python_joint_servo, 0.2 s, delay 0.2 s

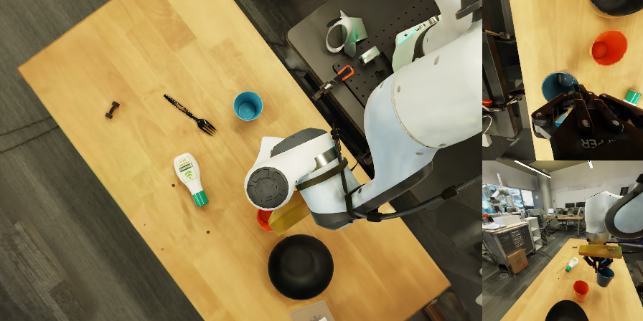R joints 18 18 -15 -137 10 146 83, 465 18 144, -14 3 -99, 99 1 -14, 4. Camera 545 -34 1166, -3 -3 -100, -81 58 1
arm.servo_j([0.308, 0.312, -0.267, -2.386, 0.178, 2.542, 1.454])
arm.gripper.move(0.004)

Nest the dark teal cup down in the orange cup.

arm.servo_j([0.368, 0.349, -0.268, -2.181, 0.136, 2.348, 1.576])
arm.gripper.move(0.000)
